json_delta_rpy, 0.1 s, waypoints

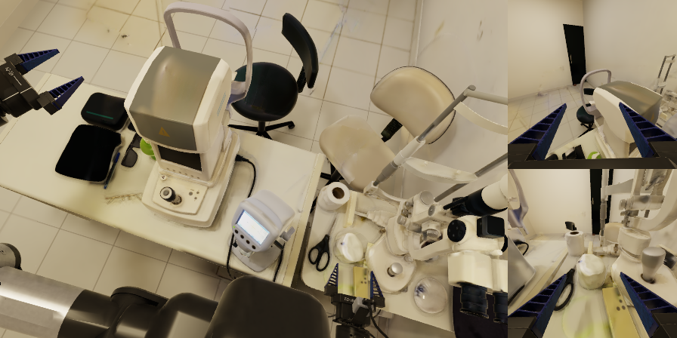R 266 -268 90, 98 7 -17, 7 -100 0, 103. L 449 526 520, 86 -50 -5, -50 -87 1, 103. Camera 139 11 1028, 35 10 -93, 28 -96 0

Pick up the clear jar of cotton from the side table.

{"right": {"position": {"x": 38.5, "y": 2.5, "z": -15.4}, "rotation": {"roll": 0.2, "pitch": 0.1, "yaw": -0.2}, "grip": 1.00}, "left": {"position": {"x": 0.0, "y": 0.3, "z": -0.3}, "rotation": {"roll": 0.0, "pitch": 0.0, "yaw": 0.1}, "grip": 1.00}}
